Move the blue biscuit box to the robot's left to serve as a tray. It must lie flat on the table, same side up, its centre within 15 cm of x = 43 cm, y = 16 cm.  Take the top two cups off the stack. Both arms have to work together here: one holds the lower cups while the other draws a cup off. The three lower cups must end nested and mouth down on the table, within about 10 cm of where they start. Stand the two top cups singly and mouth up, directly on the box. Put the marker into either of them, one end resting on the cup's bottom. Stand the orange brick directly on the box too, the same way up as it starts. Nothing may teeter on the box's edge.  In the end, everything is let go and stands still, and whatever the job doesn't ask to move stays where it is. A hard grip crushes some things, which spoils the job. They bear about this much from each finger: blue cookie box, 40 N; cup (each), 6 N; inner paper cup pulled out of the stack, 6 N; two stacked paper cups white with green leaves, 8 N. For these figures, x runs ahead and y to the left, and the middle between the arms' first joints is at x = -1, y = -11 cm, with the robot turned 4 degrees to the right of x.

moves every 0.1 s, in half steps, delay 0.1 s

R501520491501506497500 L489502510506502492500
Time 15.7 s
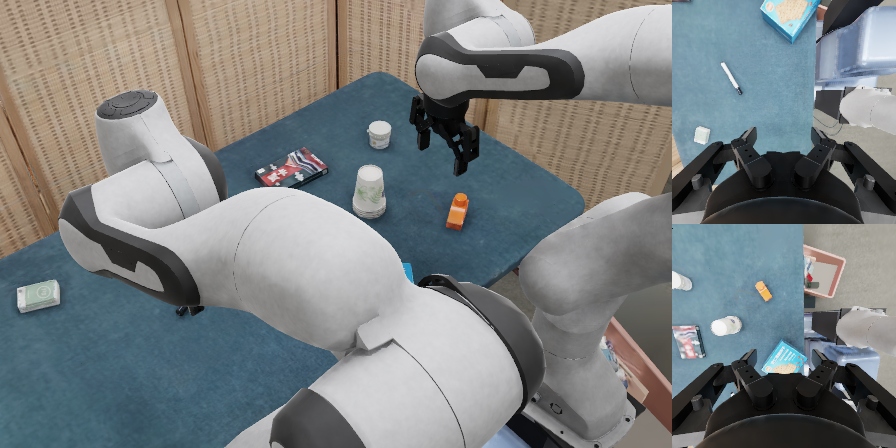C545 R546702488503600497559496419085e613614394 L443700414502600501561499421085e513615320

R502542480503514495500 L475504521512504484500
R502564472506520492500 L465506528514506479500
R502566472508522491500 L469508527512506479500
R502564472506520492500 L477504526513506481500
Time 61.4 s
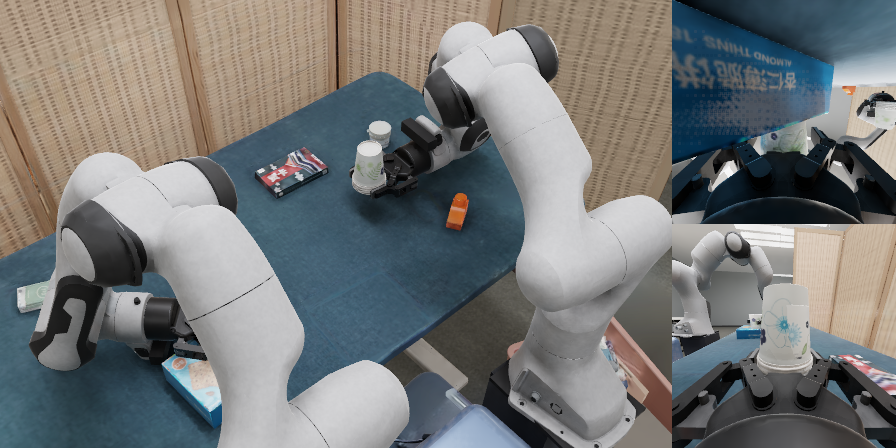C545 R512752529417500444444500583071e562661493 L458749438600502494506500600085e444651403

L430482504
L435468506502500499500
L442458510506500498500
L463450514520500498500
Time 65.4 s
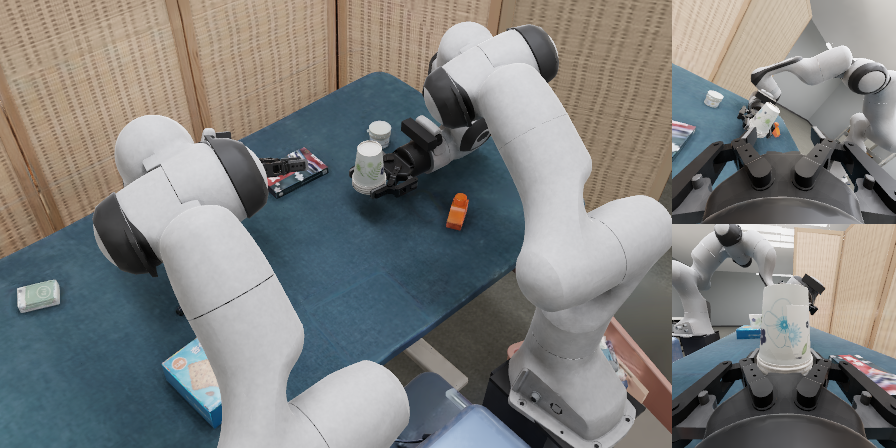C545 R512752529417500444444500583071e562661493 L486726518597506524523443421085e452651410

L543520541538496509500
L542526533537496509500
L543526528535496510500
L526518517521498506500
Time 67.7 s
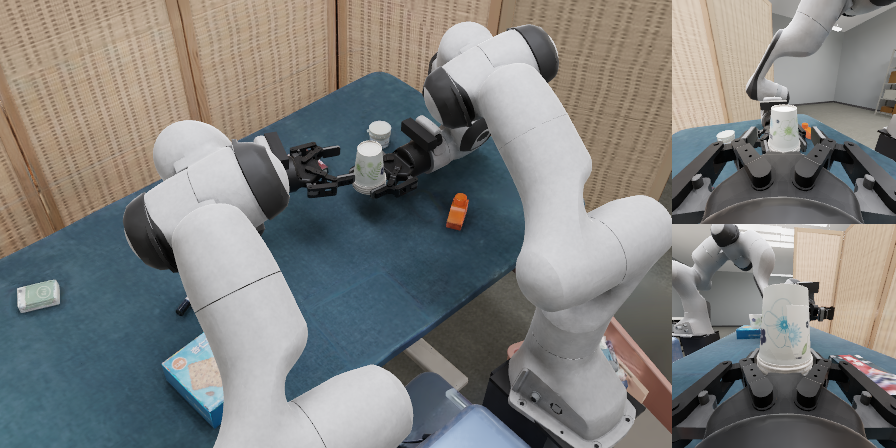C545 R512752529417500444444500583071e562661493 L507737530595505532532500405085e458659417

L547506516505502488500
L546502519505500488500
L526498510503500491500
L521498508502500493500
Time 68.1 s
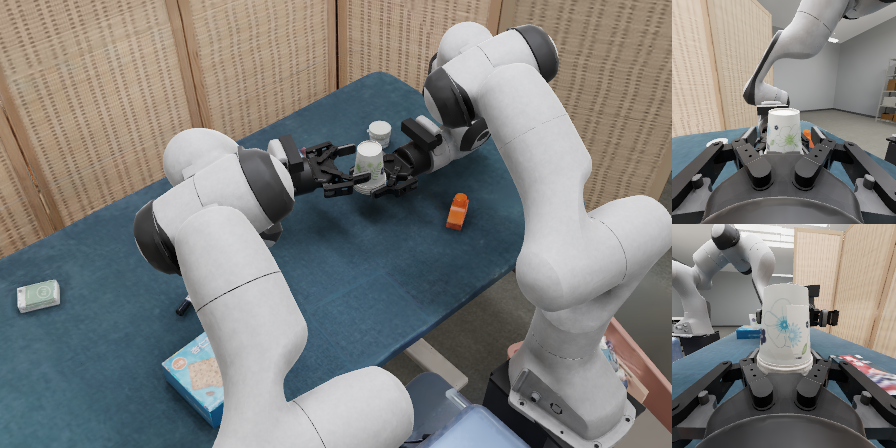C545 R512752529417500444444500583071e562661493 L516738532595497531531500405085e459664419

L521494508504500492500
L528494510503500491500
L518500505
L510498505
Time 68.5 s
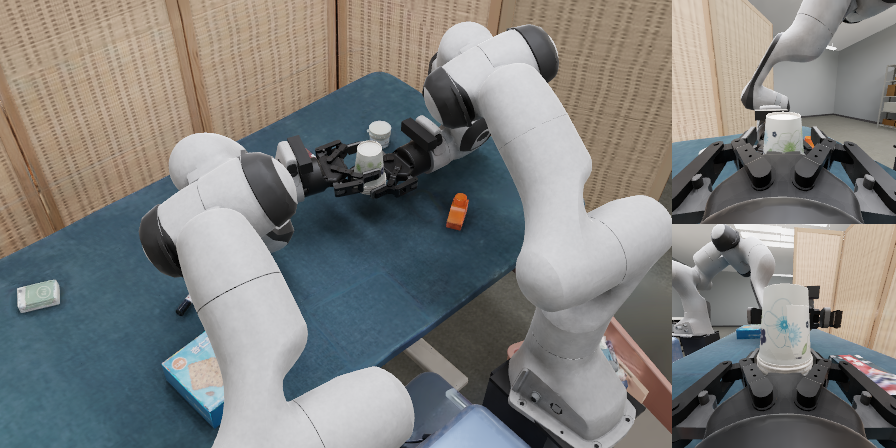C545 R512752529417500444444500583071e562661493 L520737534595492531532500405085e460667421

L508496506501500497500
L516496505
L512500505
L509500503
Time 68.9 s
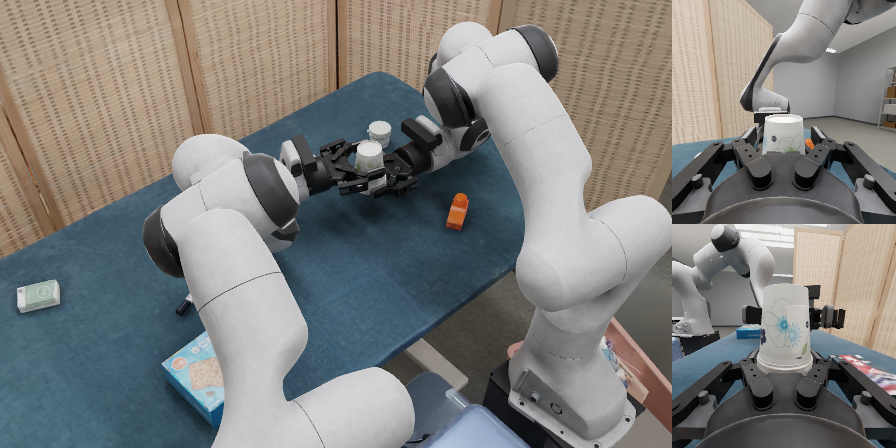C545 R512752529417500444444500583071e562661493 L523737535594490531531500405085e461668421

L509498503
L514498504
L509500503
hold
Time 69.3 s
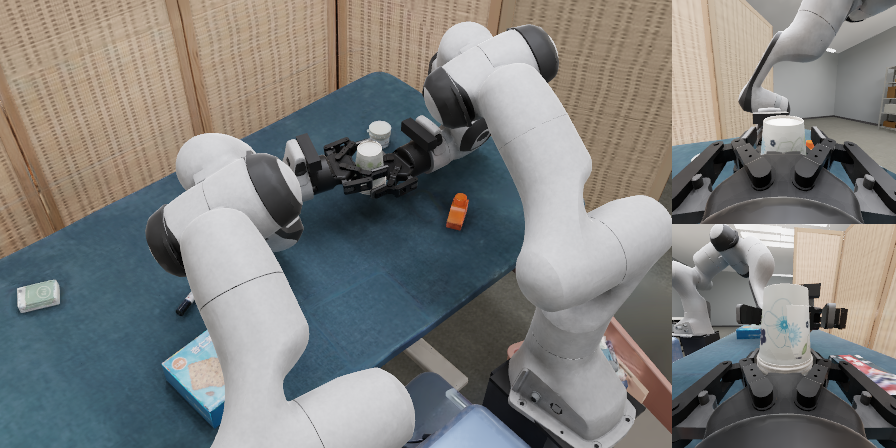C545 R512752529417500444444500583071e562661493 L525736535594490531532500405085e462668422

hold
hold
hold
hold
L500500500499500498471
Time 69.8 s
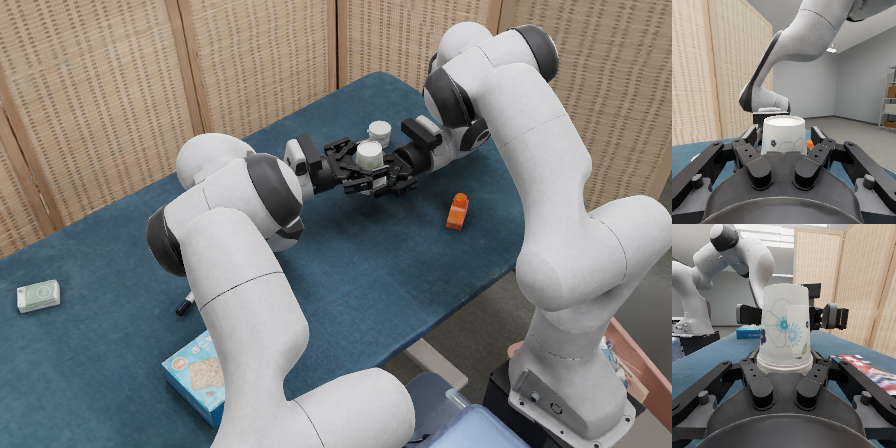C545 R512752529417500444444500583071e562661493 L525736536594490532532500405085e462668422

L500500500499500498471
L500500500502500499475
L500498500500500500484
L500498500500500500494
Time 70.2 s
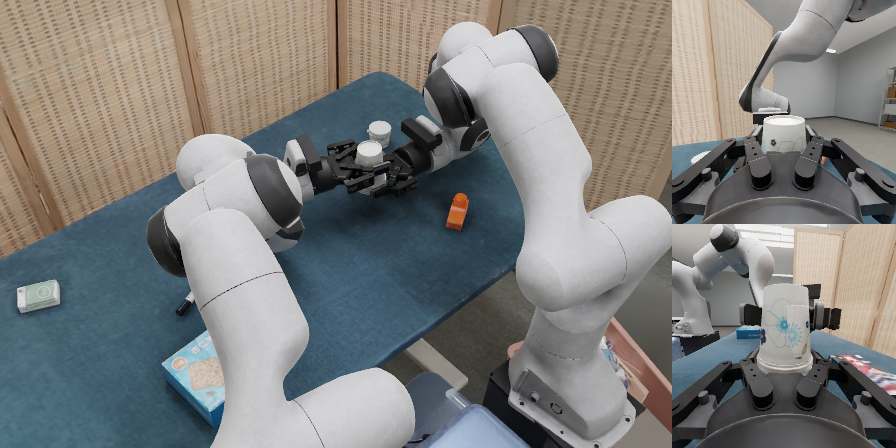C545 R512752529417500444444500583071e562661493 L525736535594489531532500405059e462668422

hold
hold
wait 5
R499500498500500500508
R499500498500500500508
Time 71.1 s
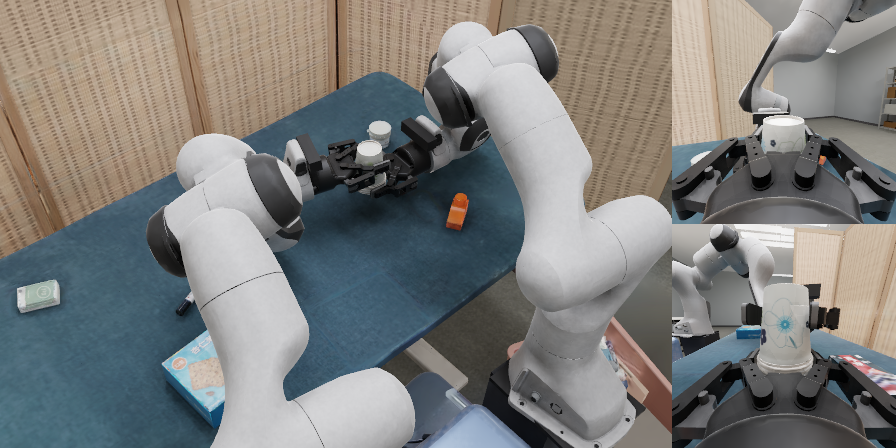C545 R512752529417500444444500583073e562661493 L525736536594490531532500405056e462668422

R500500500500500500506
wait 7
R500504500
R500510500
R500510500
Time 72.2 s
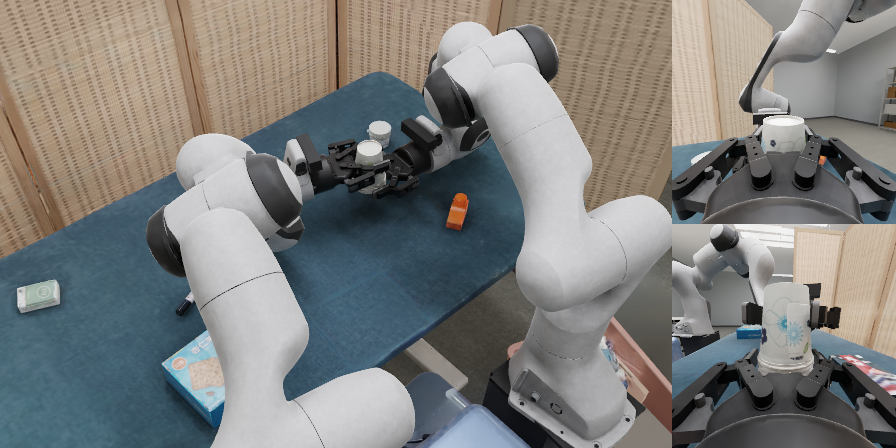C545 R512752529418500443443500582079e562661493 L525736535594490531532500405056e462668422

R498508501
hold
hold
hold
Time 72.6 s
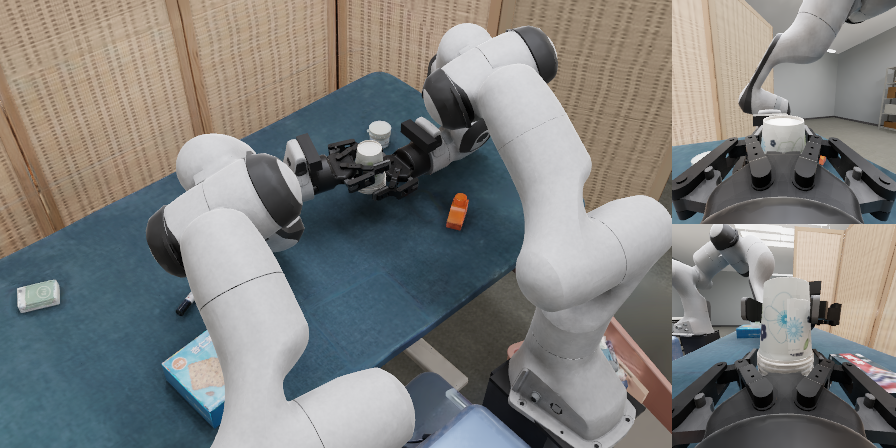C545 R512753529418500443443500582079e562662493 L525736535594490532532500405056e462668422

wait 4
R500500500500500500491
R500500500500500500491
R500500500500500500494
hold
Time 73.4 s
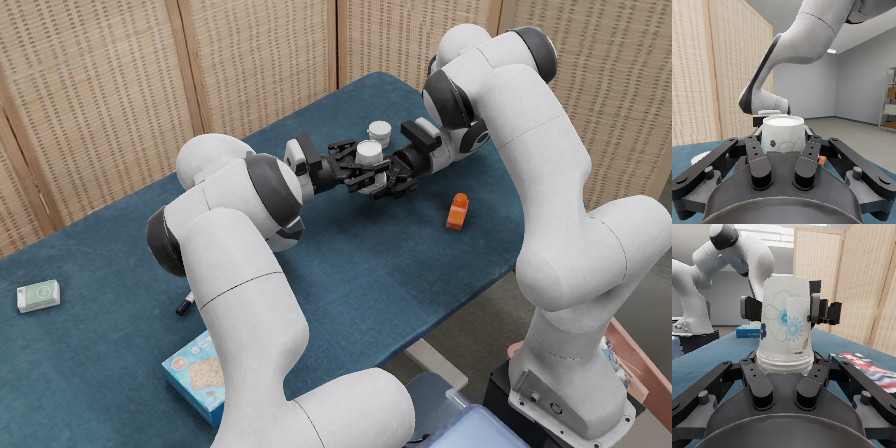C545 R512753529417500444444500583070e562662493 L525736536594489531532500405056e462668422

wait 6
L500494500
L500488500
L499478498
L499472498
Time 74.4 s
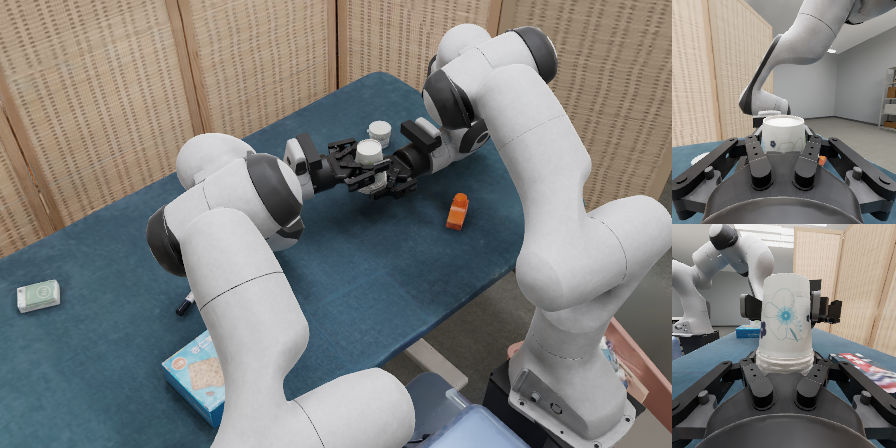C545 R512753529417500444444500583070e562662493 L525735536594490531531500405056e462667422

L499452498
L499442498
L501458497
L501466497
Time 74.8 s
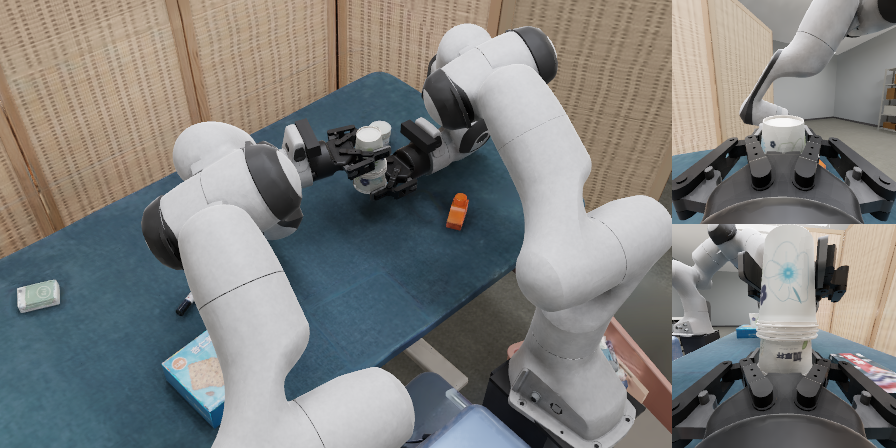C545 R512753529418500443443500582070e562662493 L524726536594490531531500405056e462662420

L501470496
L501460496
L499464496
Re489506497 L501486497
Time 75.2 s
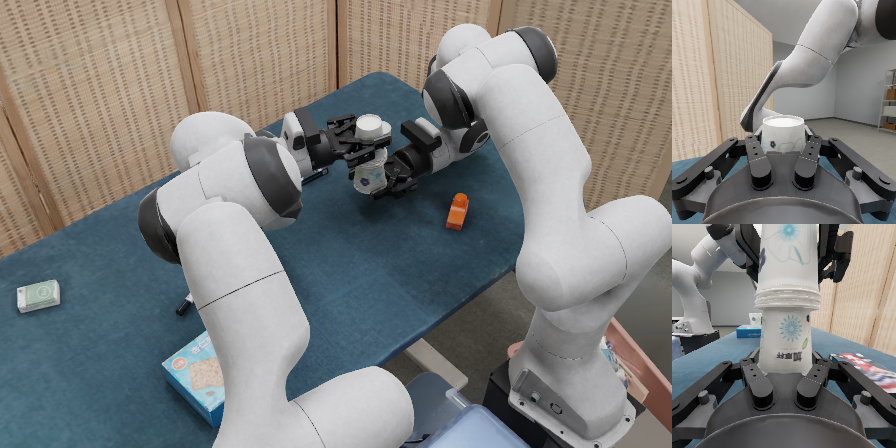C545 R512753529418500443443500582070e562662493 L524719536594490531531500405056e462657418

Re489506497 L501492497
L501486497
L500480500
L501482497
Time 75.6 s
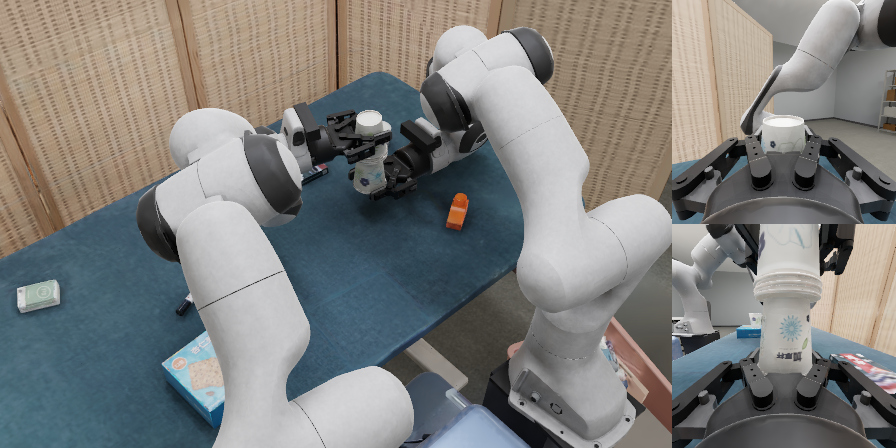C545 R512753529418500443443500582070e560662493 L524717536594489531531500405056e462656417

L501486497
L501486497
L499486498
L499492498
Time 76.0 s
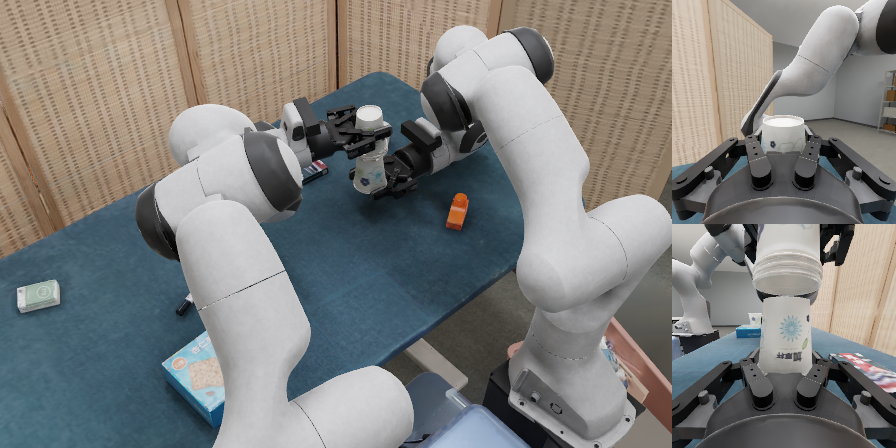C545 R512753529417500444444500583070e561662493 L524714536594489531531500405056e462654417

hold
hold
hold
hold
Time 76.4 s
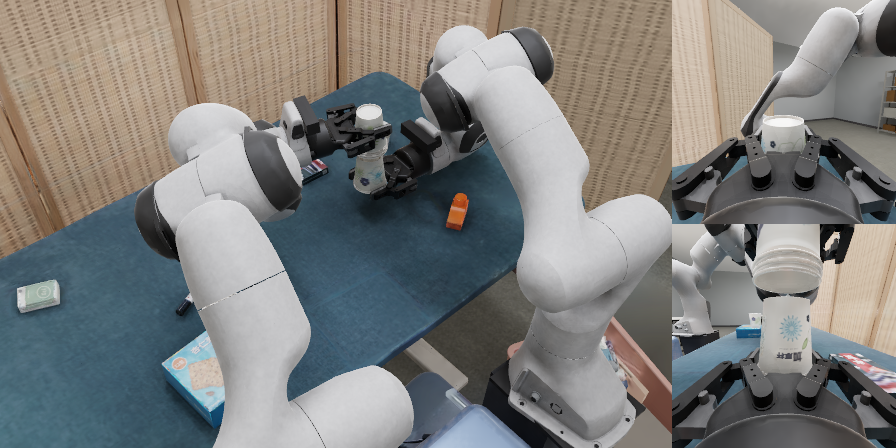C545 R512753529417500444444500583070e560662493 L524713536594489531531500405056e462653416

hold
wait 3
R500516500506500492500
R500534500510500484500
R499546498514500477500
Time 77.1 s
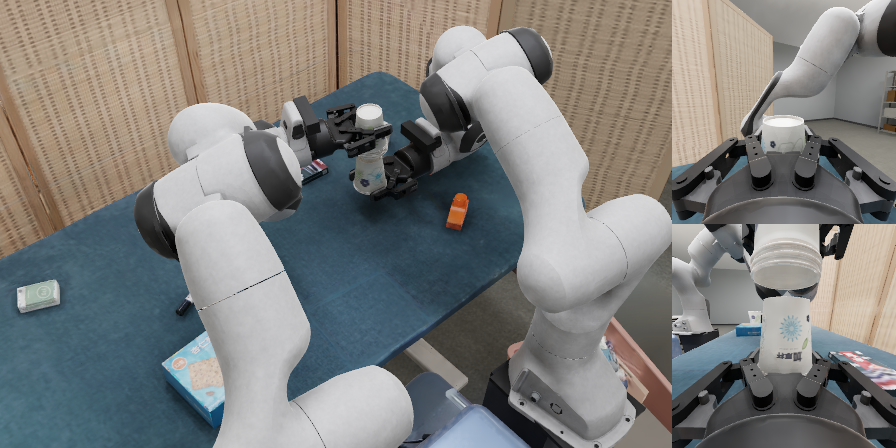C545 R512756530417504444444500583070e559662492 L524713535594489531532500405056e462653416

R499546496515498476500
R501538497515500481500
R501530497510500486500
R503524497506500492500
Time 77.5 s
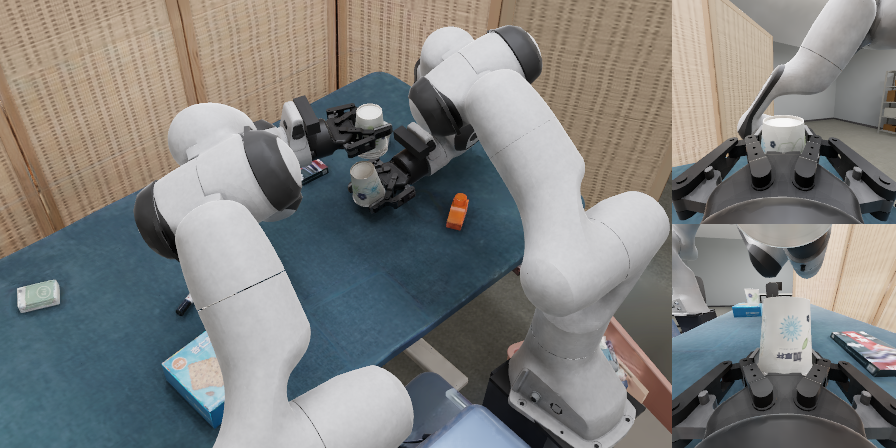C545 R512764529419521445443501582070e555661489 L524713535594489531532500405056e462653416

R504518499
R502516499
R503518501
R501512502
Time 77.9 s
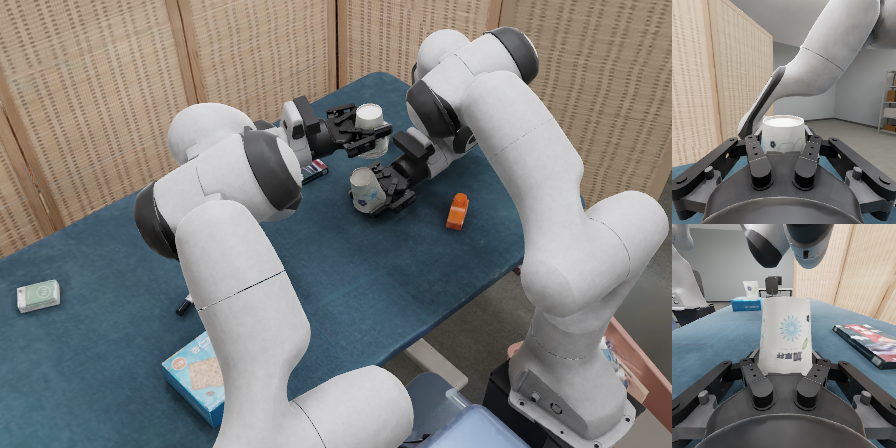C545 R512768529420524445443501582070e554661489 L524713535594489531532500405056e462653416

R499502503
R499498503501500502515
R499498503501500502515
R500500500500500500512
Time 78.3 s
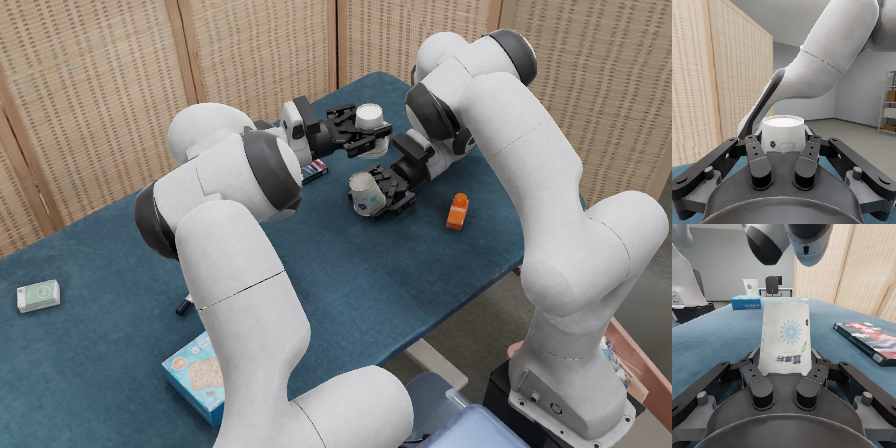C545 R512769529420524445443500582078e554662489 L524713535594489531532500405056e462653416

hold
hold
hold
hold
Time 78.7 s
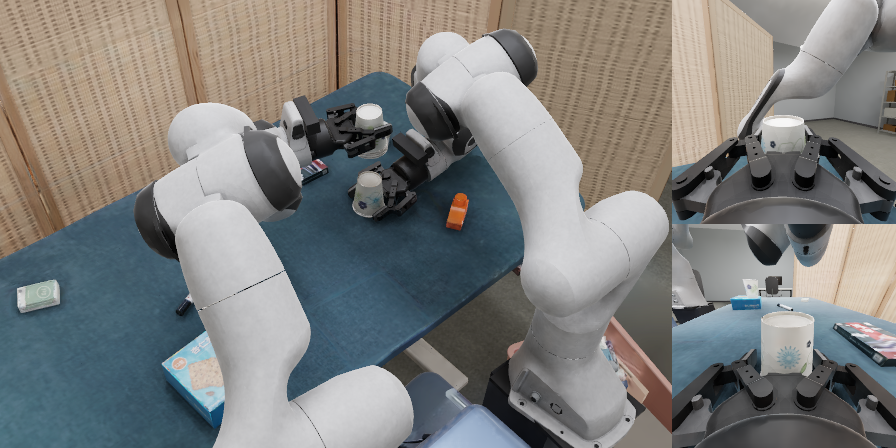C545 R512769529420524445443500582085e554662489 L524713535594489531532500405056e462653416

hold
hold
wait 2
R511492507
R519484513
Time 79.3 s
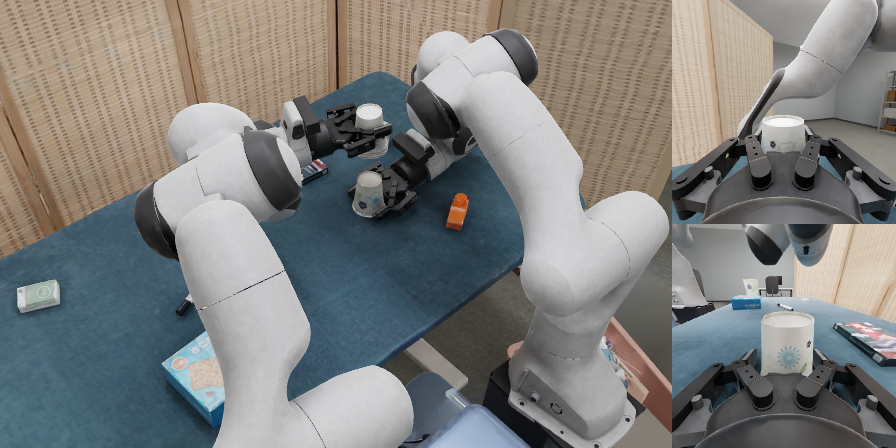C545 R512769529420525445443500582085e554662489 L524713535594489531532500405056e462653416

R530468520499500503500
R530460522
R538446526
R543434530497500503500
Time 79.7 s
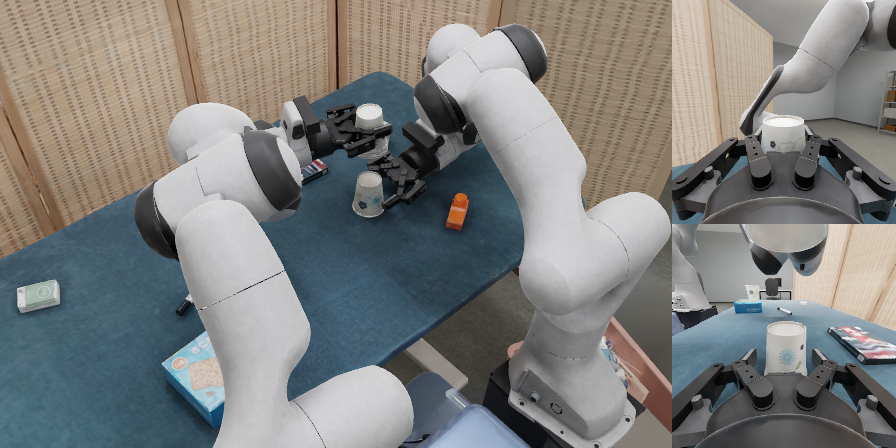C545 R518763533420523445444500583085e558660490 L524713535594489531532500405056e462653416

R545418530
R543416530497500505500
R527420519497498505500
R514420510496498506500
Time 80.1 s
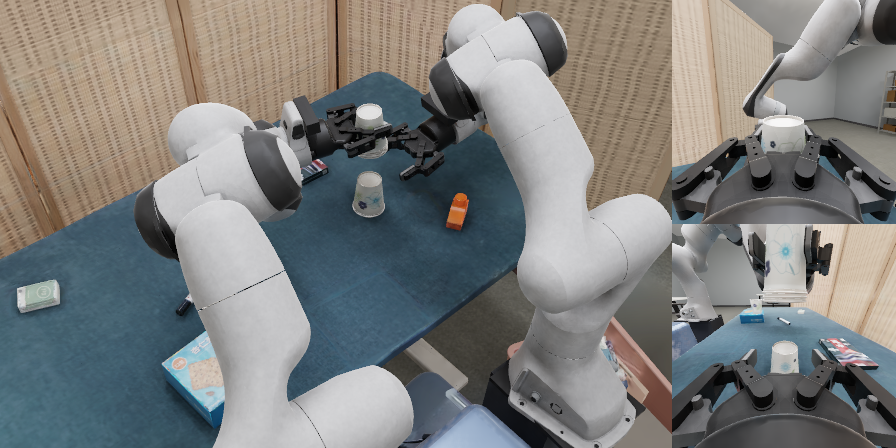C545 R527744540419520445444500583085e564653490 L524713535594489531532500405056e462653416

R508442504
R507456502
R504480499
R499494498
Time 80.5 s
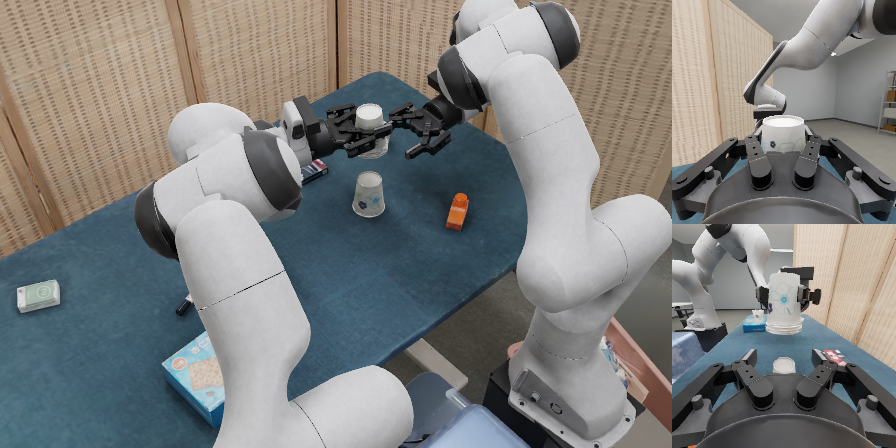C545 R528735541419518445444500583085e566649489 L524713535594489531532500405056e462653416

R499504498e490510501
hold
hold
hold
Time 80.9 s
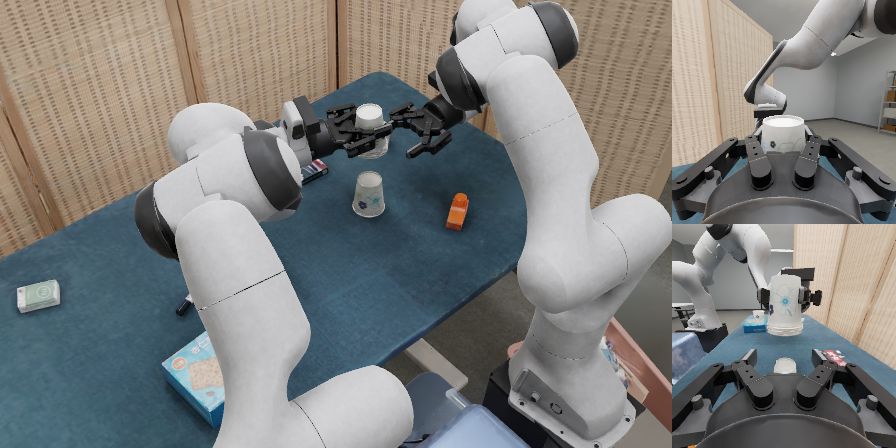C545 R528735541419518444443500582085e565649488 L524713535594489531532500405056e462653416

hold
hold
hold
hold
hold
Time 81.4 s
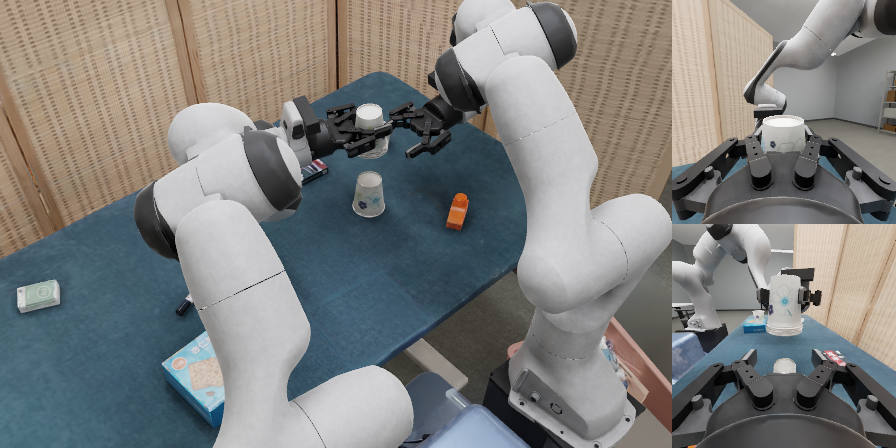C545 R528735541419518444443500582085e565649488 L524713535594489531532500405056e462653416

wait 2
R484494490
R470488480501500502500
R455484470501500504500
R455486470503500503500
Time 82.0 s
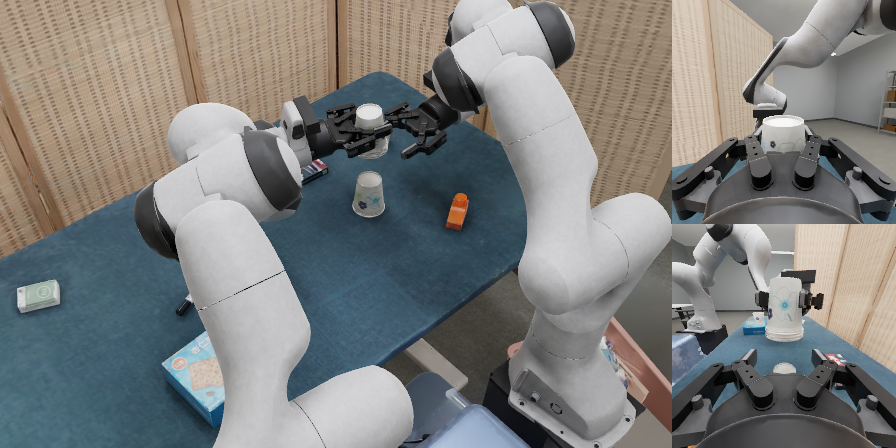C545 R523733538419517444443499582085e563647486 L524713535594489531532500405056e462653416

R473494481
R478498484
R481500485503502501500
R475498481
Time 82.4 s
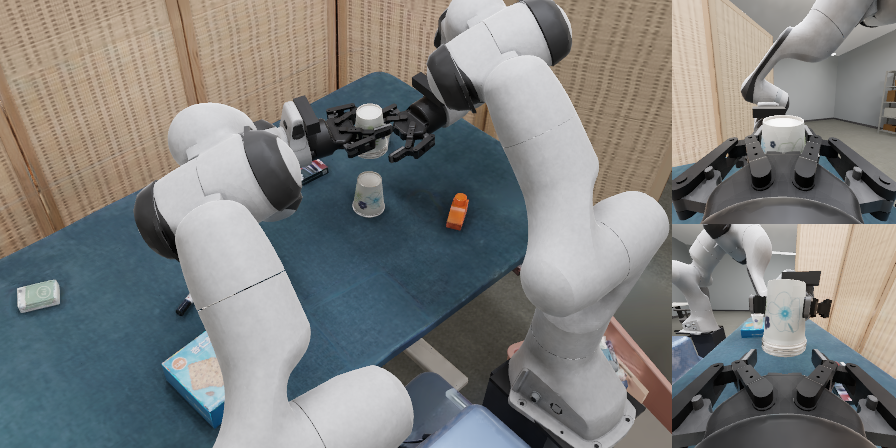C545 R518732535419516444443497582085e561645483 L524713535594489531532500405056e462653416

R481500487504500501500
R487498492e486498490
R491500492e487500492
R488500489
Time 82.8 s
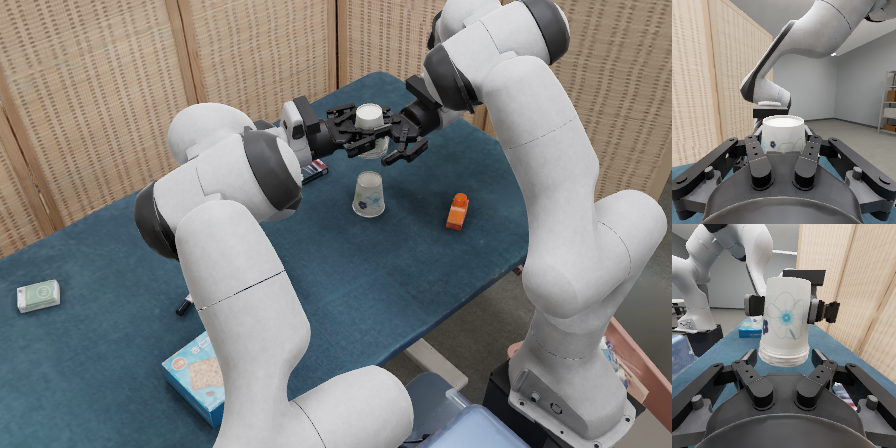C545 R515732532419517444443495582085e559643481 L524713535594489531532500405056e462653416

R489502491
R492500496
R491498492
R487500492
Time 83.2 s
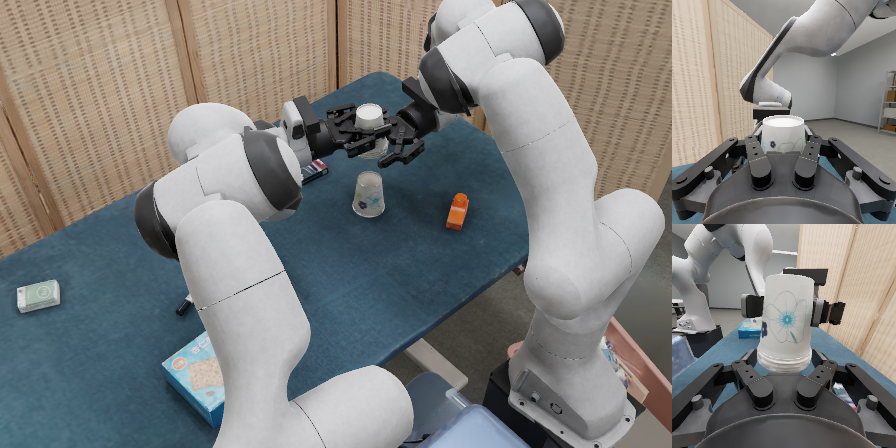C545 R513732531419517444442495582085e557643480 L524713535594489531532500405056e462653416

R490500495
hold
hold
hold
